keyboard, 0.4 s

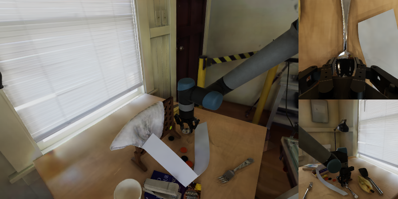R 157 551 635, 6 100 8, 83 0 -55, 38. Camera 581, -5 48 88, 100 10 0

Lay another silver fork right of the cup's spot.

> d1 r17 s1 x38
